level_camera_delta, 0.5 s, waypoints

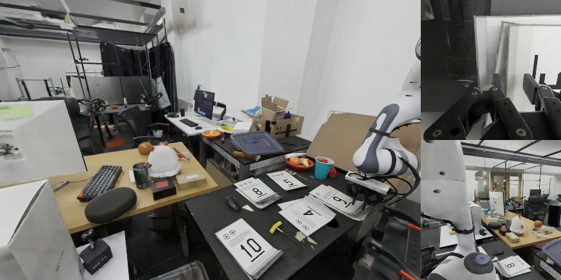R 704 577 638, -1 100 -2, -55 1 84, 35. Camera 615, 0 36 93, 100 0 0

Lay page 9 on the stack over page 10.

R500514506502500500501
